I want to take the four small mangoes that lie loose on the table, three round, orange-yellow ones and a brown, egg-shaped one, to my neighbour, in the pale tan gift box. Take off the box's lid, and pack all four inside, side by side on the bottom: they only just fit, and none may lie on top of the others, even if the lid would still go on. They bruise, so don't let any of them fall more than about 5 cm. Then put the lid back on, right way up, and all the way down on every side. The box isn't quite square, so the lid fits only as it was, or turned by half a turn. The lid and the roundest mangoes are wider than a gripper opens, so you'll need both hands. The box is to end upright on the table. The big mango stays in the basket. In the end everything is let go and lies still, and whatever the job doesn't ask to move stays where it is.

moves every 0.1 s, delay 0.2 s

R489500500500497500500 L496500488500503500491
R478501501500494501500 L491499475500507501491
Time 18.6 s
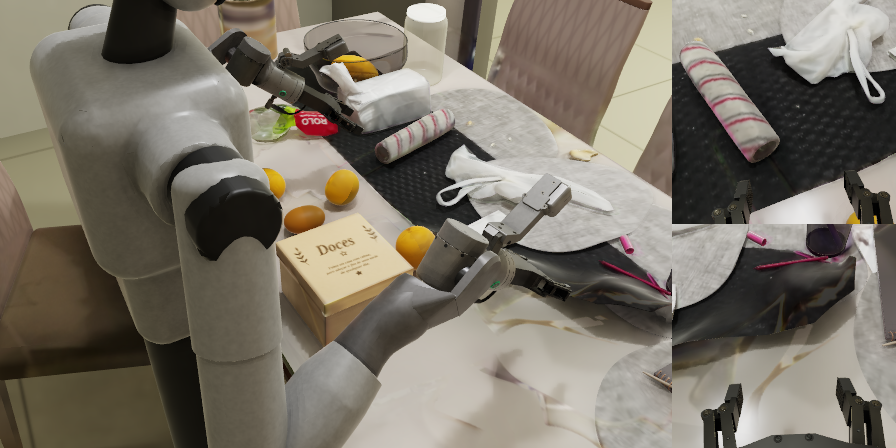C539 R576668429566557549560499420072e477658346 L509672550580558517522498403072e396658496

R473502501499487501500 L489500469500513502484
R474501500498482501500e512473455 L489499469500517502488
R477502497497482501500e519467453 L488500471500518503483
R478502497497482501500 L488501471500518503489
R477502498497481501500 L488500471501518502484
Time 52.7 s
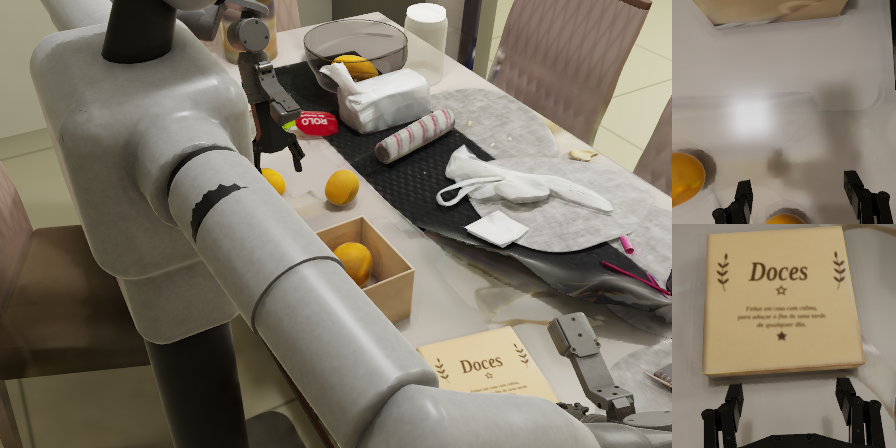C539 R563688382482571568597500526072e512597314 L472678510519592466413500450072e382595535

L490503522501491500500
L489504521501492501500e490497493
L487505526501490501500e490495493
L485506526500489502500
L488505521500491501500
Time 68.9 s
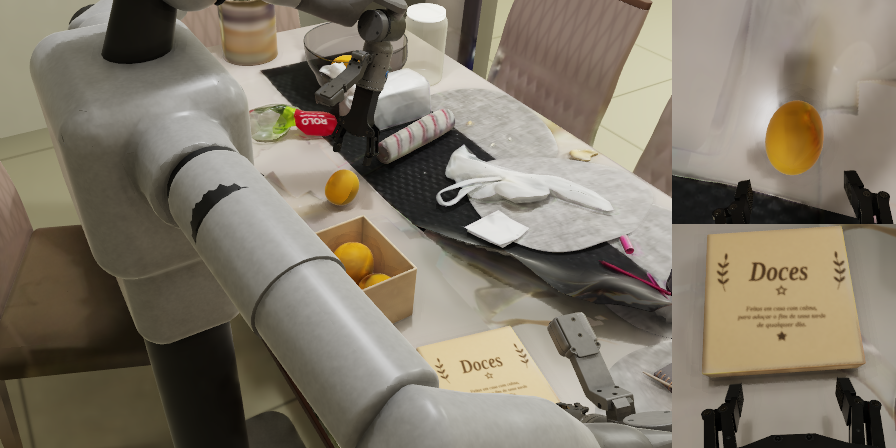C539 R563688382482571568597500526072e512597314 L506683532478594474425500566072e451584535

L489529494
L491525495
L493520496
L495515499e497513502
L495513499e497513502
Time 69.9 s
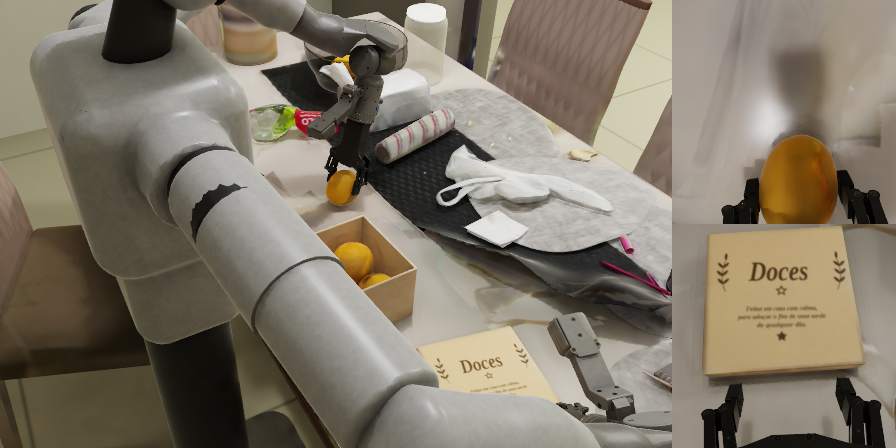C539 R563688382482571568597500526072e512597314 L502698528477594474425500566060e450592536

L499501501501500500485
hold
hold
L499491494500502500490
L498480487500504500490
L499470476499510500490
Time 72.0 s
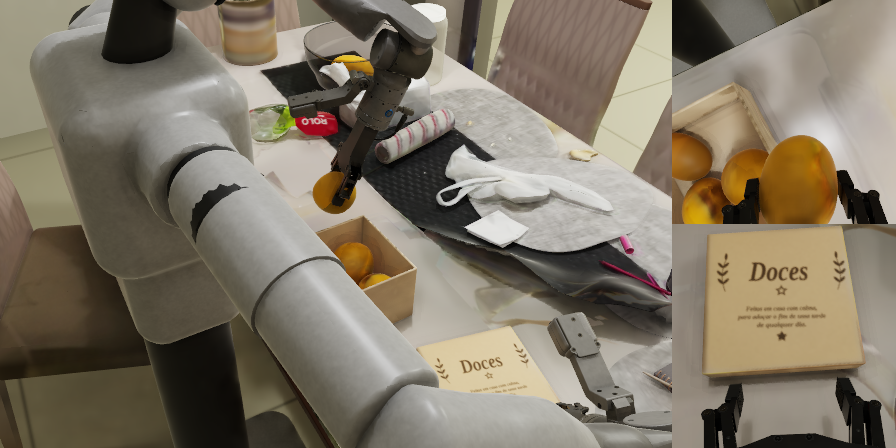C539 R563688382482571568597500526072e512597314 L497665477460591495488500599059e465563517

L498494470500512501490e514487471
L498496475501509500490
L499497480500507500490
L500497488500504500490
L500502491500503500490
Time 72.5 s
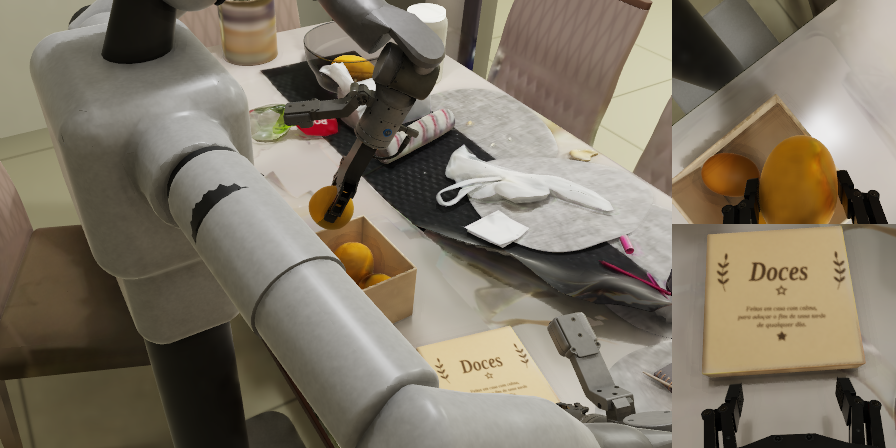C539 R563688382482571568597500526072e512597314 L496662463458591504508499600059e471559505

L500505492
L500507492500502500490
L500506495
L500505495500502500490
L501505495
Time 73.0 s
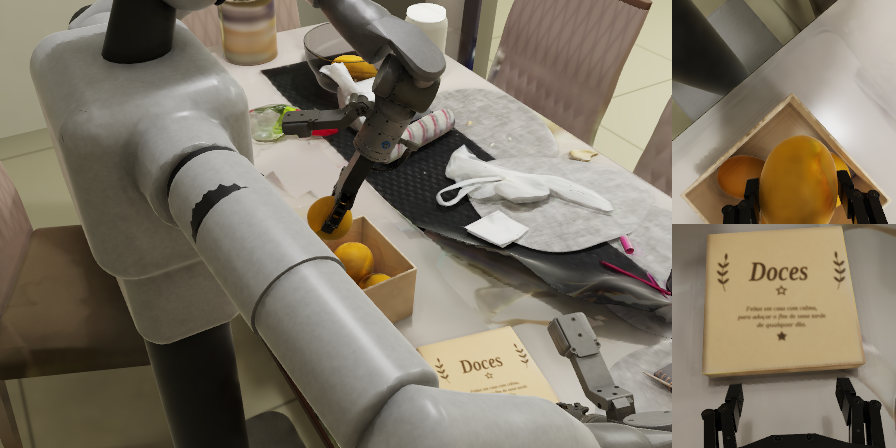C539 R563688382482571568597500526072e512597314 L495664459458591505512500599059e474560502

L501505495500502500490
L501505496
L501503497
hold
hold
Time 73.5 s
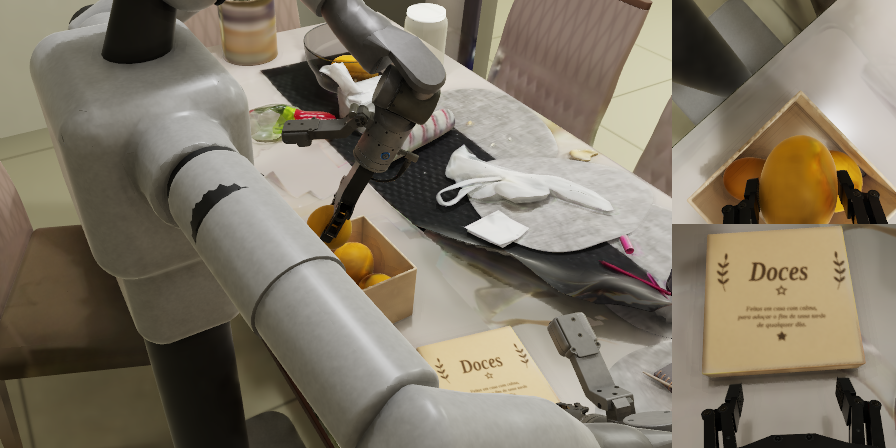C539 R563688382482571568597500526072e512597314 L495666456458591506514500599059e476562501

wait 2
L498514501
L496528500500498500490
L491535500
L491536502
L492526501
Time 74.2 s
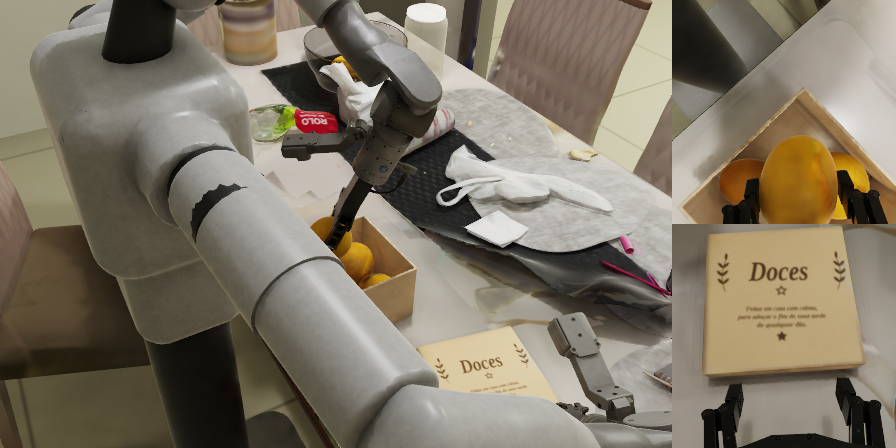C539 R563688382482571568597500526072e512597314 L495673456459591506514500599059e478567501

L492526501
L494531502
L492532502e503532509
L492528501e501531509
L495520499
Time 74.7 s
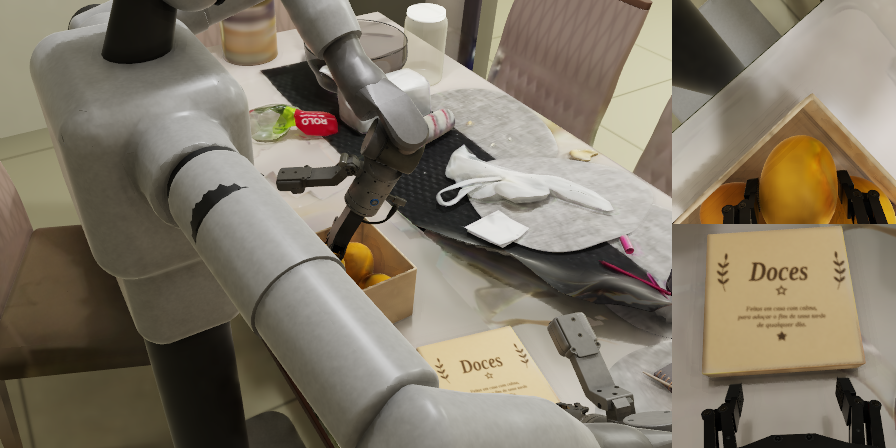C539 R563688382482571568597500526072e512597314 L492688457459591506513500599059e480578504

L497515499
L500508501500500500515
L499503501500500500515
L500500500500500500512
hold
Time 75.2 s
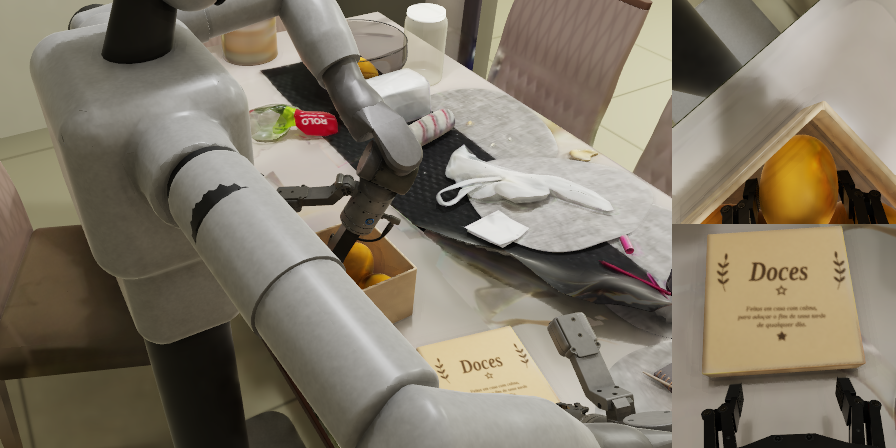C539 R563688382482571568597500526072e512597314 L491696457458591505513500599065e481587506

hold
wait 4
L506490499
L512481498
L515467498
L513458499
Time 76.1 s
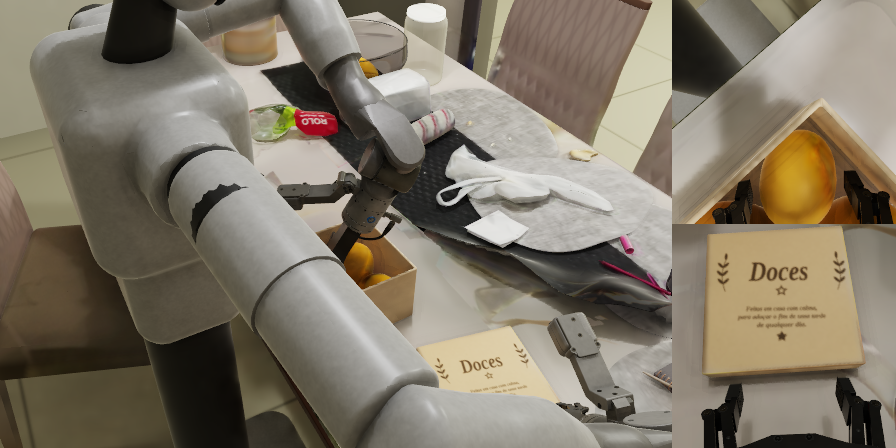C539 R563688382482571568597500526072e512597314 L491694457458590505513500599072e481585505

L509456500
L505460501
L502477502
L502492502
hold
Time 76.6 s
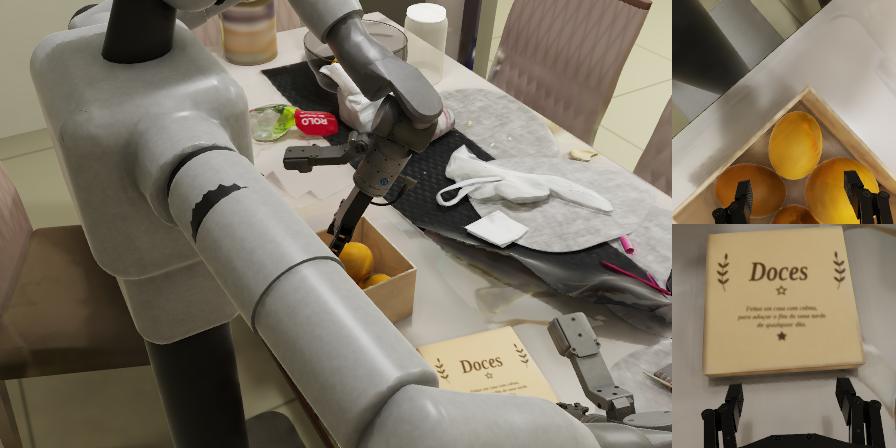C539 R563688382482571568597500526072e512597314 L495676456458591505513500599072e479572503

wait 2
L511496496500496498491
L522493491499493495491
L527493490498487494485
L524494489497483496490
L523495491496481496486
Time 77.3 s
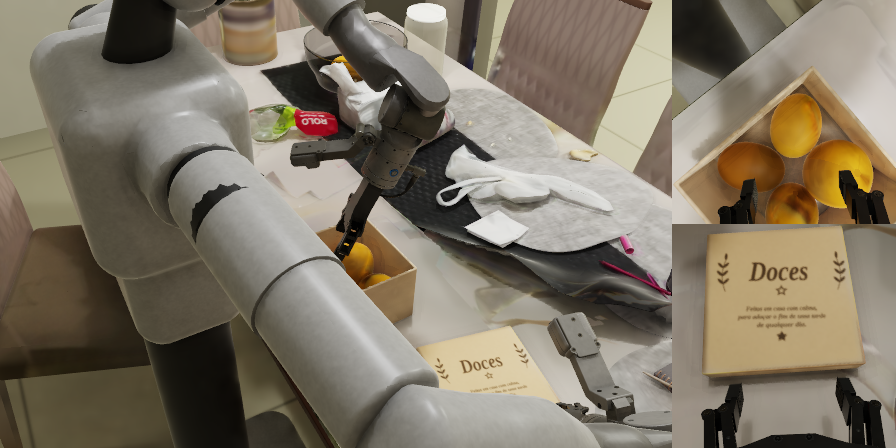C539 R563688382482571568597500526072e512597314 L500673454461592502506501600063e478570503

L523496492495481496491
L523496492494481497486e496499506
L523497491494481497490e497501507
L523498493494482498486
L523498491493482499491
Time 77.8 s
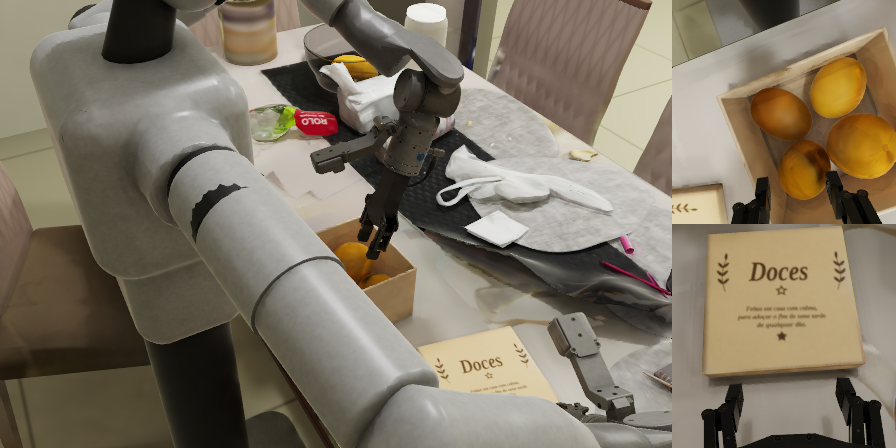C539 R563688382482571568597500526072e512597314 L512671449470594482473510596042e477570505

L523499490492481500487
L522499490492482500491
L522501491492482502486
L522501490492482503490e501522509
L523503491492482504488e502525508
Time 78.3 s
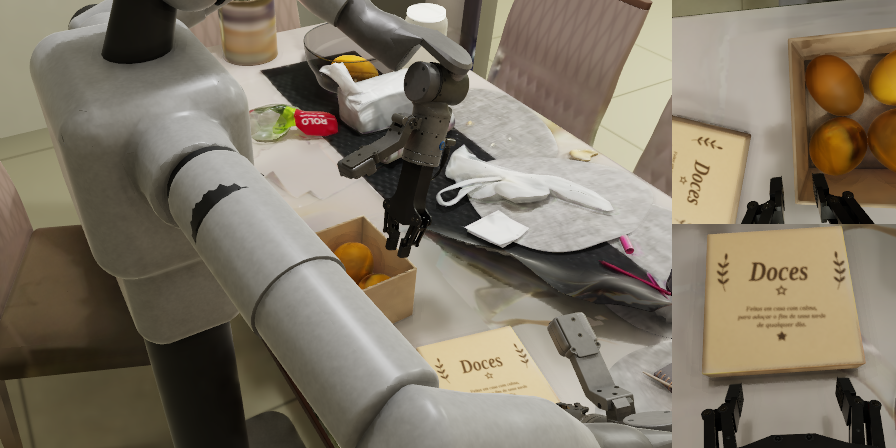C539 R563688382482571568597500526072e512597314 L522670444479591464447521582024e476573509

L522503490491482505493
L522505491493483506489
L521506491493483507494
L519509490494483508500
L519511492494483508500
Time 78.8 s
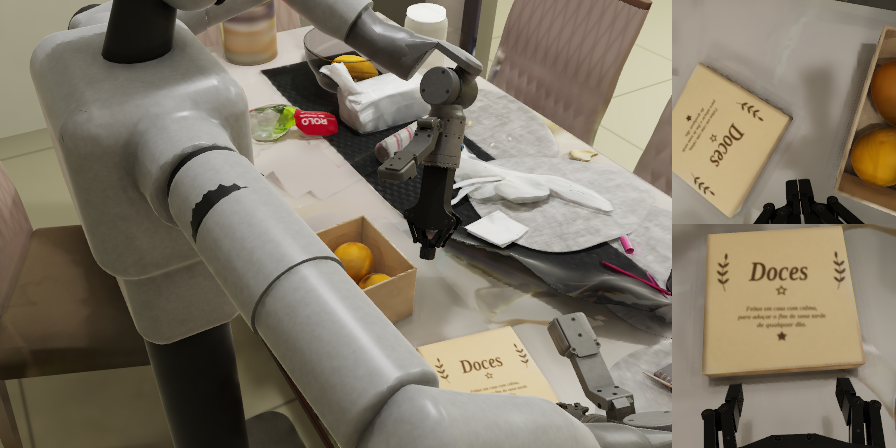C539 R563688382482571568597500526072e512597314 L534671439487582445420525555001e477583511

L518512492495483508500e503526498
L517514492495483508500e502527498
L514515492495483509500
L513518493496483509500
L510519494497483508500
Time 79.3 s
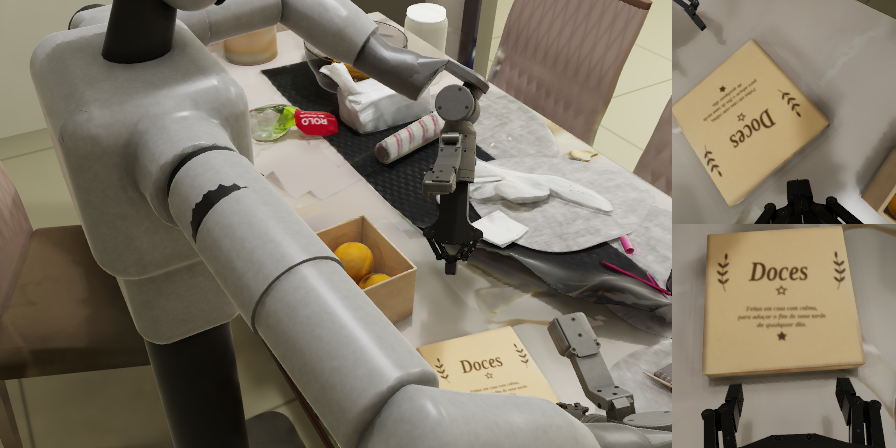C539 R563688382482571568597500526072e512597314 L544676436495575434405516526000e479593510

L507519495497485507500
L503514497498490505500e497518503
L502512499499494504500e497516501
L502511500499496503500
L501511500500497502500
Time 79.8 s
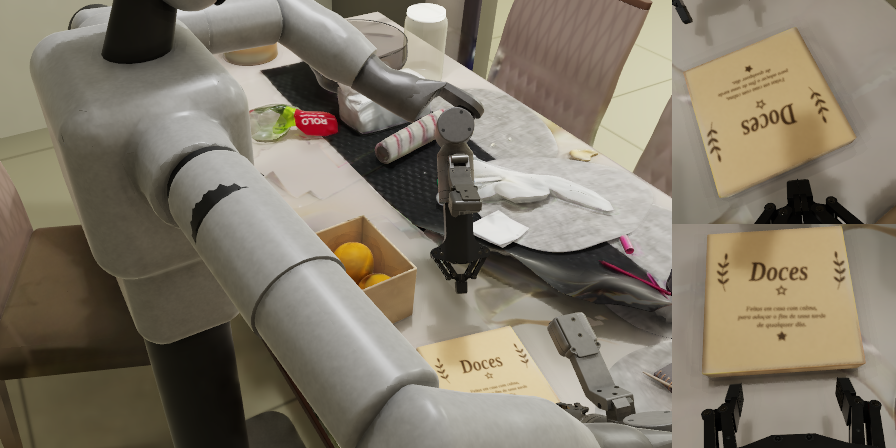C539 R563688382482571568597500526072e512597314 L548683433503572430400505501000e479601509

L500509499501498502500
L501509498500498502500
L501509499500498502500
L500509499500498502500
L499506499
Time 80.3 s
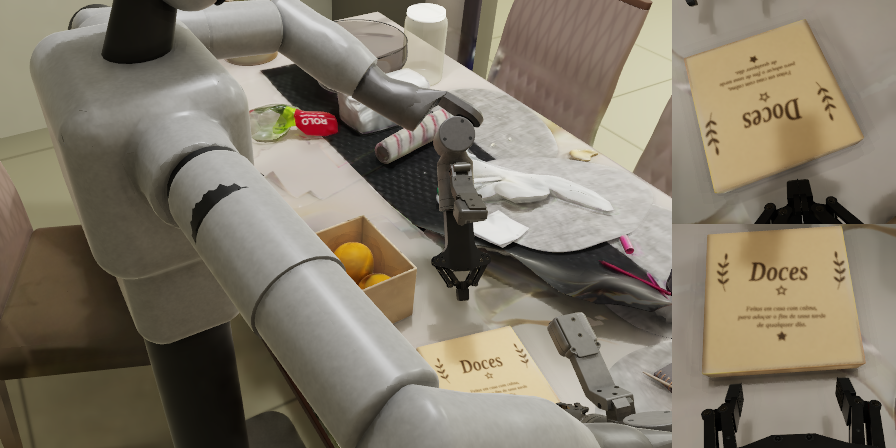C539 R563688382482571568597500526072e512597314 L549687433504572430400502497000e479605508

L499504499e498507500
L500502499e498506500
hold
L500502502
L499503502
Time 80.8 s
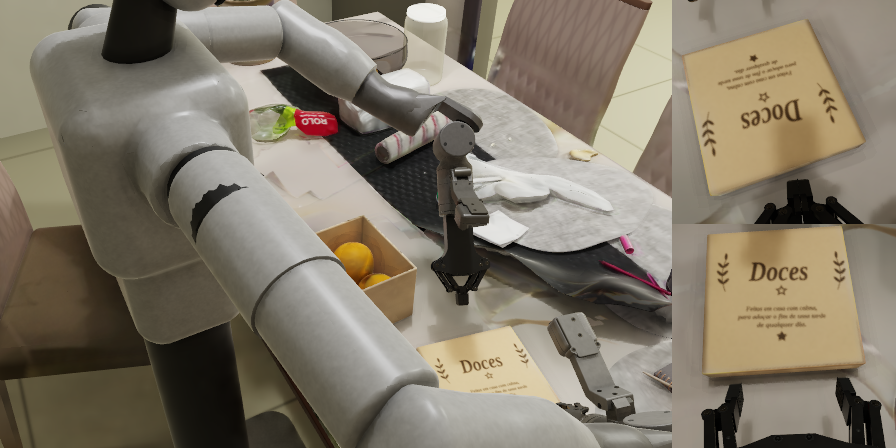C539 R563688382482571568597500526072e512597314 L549689433503571430400500495000e479607508

L499502502
L500501500
hold
hold
hold
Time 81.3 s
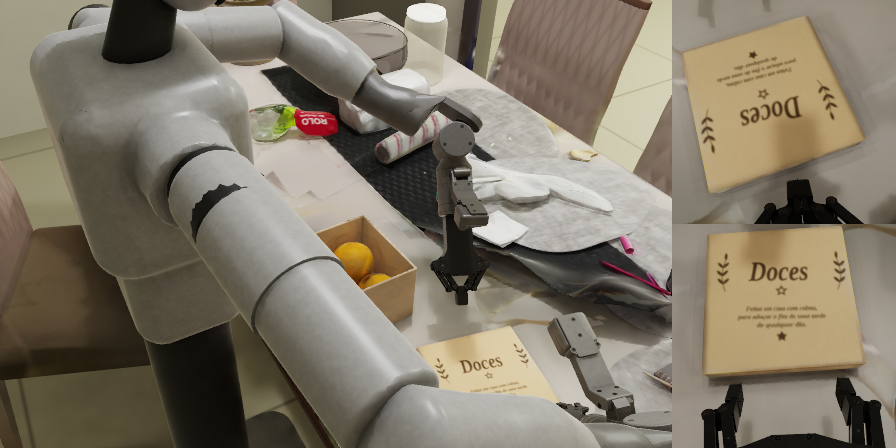C539 R563688382482571568597500526072e512597314 L549689433503572430400500495000e478607508

hold
R499514501 L498513498500499500500
R498527501501499500500 L496526497
R495534501 L494534495
R497534501 L496533494500499501500
R497526505 L499525493
R496519508 L501518491e499519488
R497509509 L503509490e499514490
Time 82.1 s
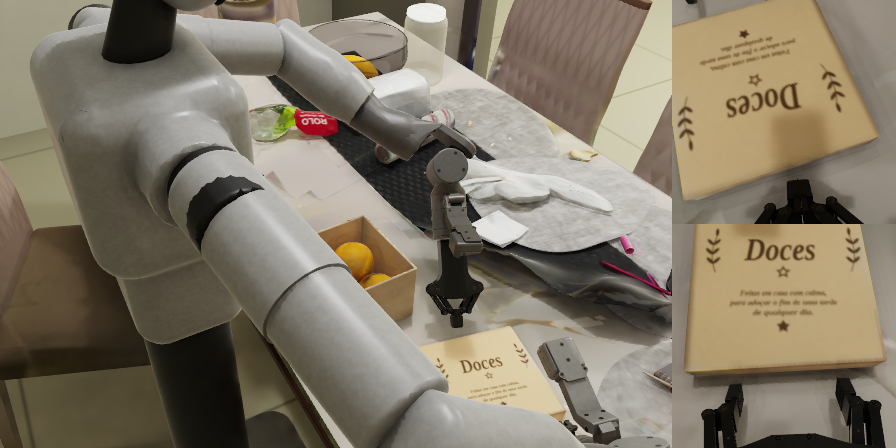C539 R562700384481570569596499527072e515604317 L547701431504572431400500493000e479614504

R496504509 L502502488
R497495509 L502494490
R496489510 L501488489
R497474510 L501472489
R497461511 L501458490
